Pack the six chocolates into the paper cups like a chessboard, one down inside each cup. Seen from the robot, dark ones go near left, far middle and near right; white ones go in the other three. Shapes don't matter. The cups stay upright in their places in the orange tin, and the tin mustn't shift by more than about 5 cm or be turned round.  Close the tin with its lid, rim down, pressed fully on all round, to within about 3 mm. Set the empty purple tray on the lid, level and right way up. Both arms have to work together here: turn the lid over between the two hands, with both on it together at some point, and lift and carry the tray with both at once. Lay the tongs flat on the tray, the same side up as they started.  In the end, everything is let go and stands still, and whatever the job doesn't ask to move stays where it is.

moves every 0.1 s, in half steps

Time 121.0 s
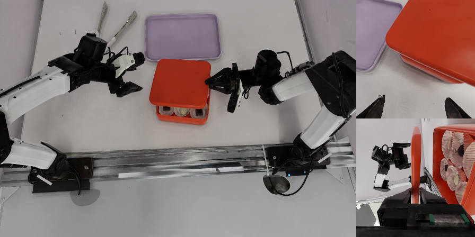C570 R523686345401507490507599491014 L466691354567570523531502405070

R507552492511494489490 L500506500
R508550491511494489490
R507550489510496490490
R505544491503496490490
R507538492498496491490
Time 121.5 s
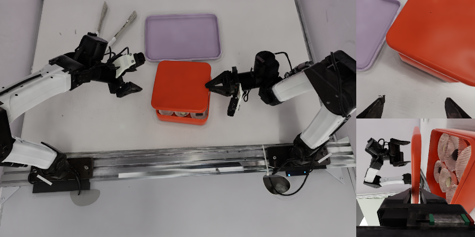C570 R523690344401510489509600503014 L466692353567571521530500405070

R505534496494498492490
R503530495491498492490
R503528495491498492490
R505526496491498492490
R505524496489498493490
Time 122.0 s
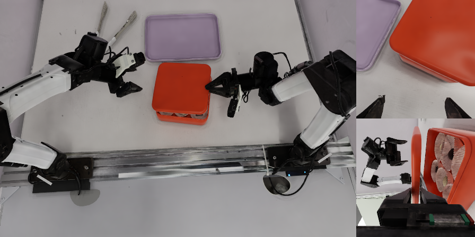C570 R524692344401512488512599502014 L466692354567571521531500405070

R503516498493500495490
R502508499
hold
hold
R500496500
R500496500
R500496500
R500496500
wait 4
R501506502501498504490
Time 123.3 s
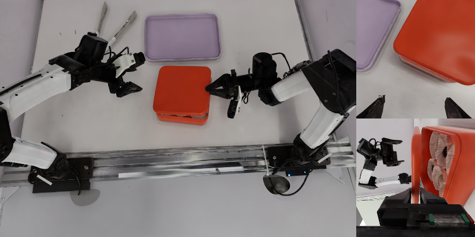C570 R524694344402514488514599500014 L466692354567571521531500405070

R503514500502498506490
R504522499502498506490
R505520496
R502512496501498507490
R502508499502498509490
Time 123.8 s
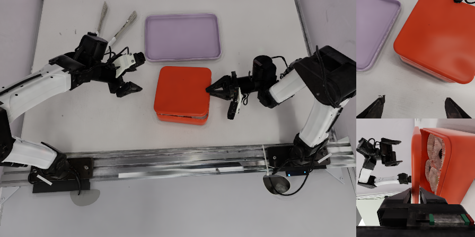C570 R525698344401511488511599502014 L466692354567571521531500405070

R503514498501498507490
R505516496499498506490
R502508496
R502504499
hold
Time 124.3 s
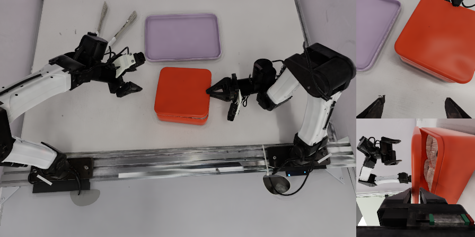C570 R525700344401509488508600503014 L466692354567571521531500405070

hold
hold
R500504497
R500504497
R500504497
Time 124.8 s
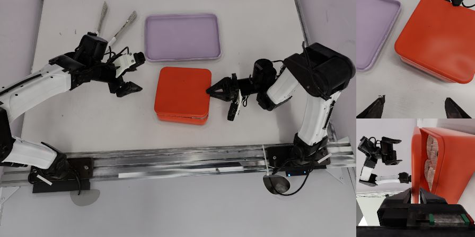C570 R525700344401508488508600502014 L466692354567571522531500405070

hold
hold
hold
R506504498
R510506497
R513506497
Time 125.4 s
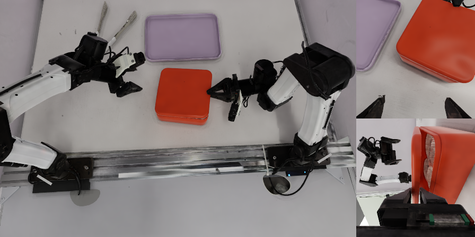C570 R526700344401508488508600501014 L466692354567571522531500405070

R507504499
R503500500
hold
hold
R500500500504498499514
R500500500504498499509
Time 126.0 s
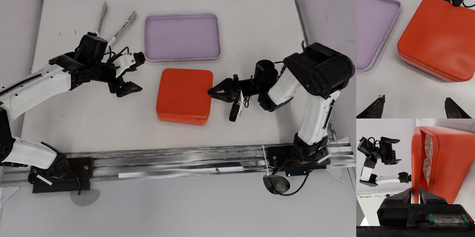C570 R527701343401508487508600501019 L466692354567571522531500405070

R500500500503498500508
hold
hold
hold
hold
R507500502
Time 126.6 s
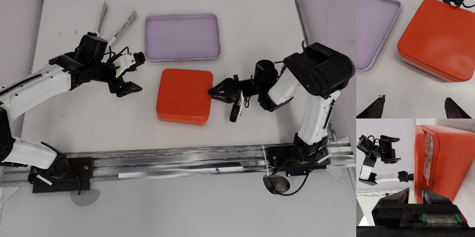C570 R527701343401508487508600502023 L466692354567571522531500405070

R514500502499502498500
R520500499
R522498495
R521496491
R520496489
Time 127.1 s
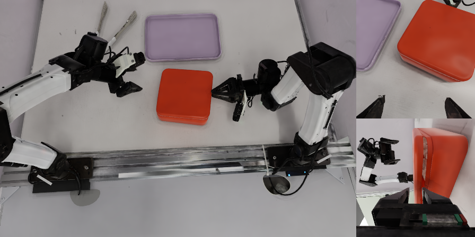C570 R530701344401509488509600501023 L466692354567571522531500405070

R520496489
R518496488
R514496489
R507496489
R503498490
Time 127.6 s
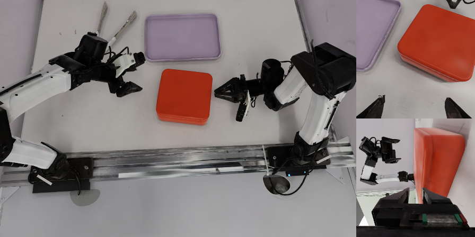C570 R532701344401509488508600502022 L466692354567571522531500405070

R503500490
R504500492
R504500492
R502498493
R500498497
hold
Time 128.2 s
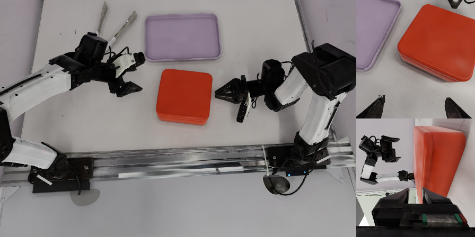C570 R533701343401509487509600502022 L466692354567571522531500405070

hold
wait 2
R500490526494508499500 L524494499499496506491
R501478553492516499500 L549486497499494511491
R502466577487524500500 L572490494492488519482
R502456596486530498500 L585502481487486526488
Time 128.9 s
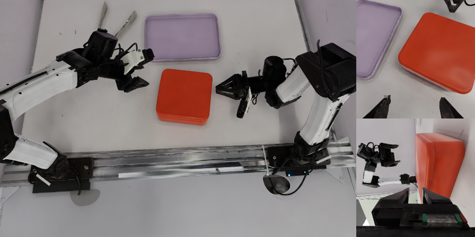C570 R533698348401508492508600499022 L475688355565572524532503405053

R504456599482532499500 L578518476479480532481
R506458597476534499500 L570528475477476536488
R508460598473534498500 L565528476476474537481
R510460599472536500500 L563526476479472537488
R510456599470536501500 L557526473477472539481
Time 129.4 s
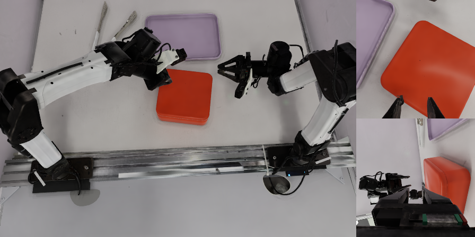C570 R534690364401508508507599488022 L493689353550584522540501408025

R511454598468536502500 L556526471478474540488
R513452597466536502500 L549536469478476540486
R514448598464538503500 L541546468480478539492
R516446597462538504500 L517570466480482536494
R517446596459540507500 L501586469483484534500
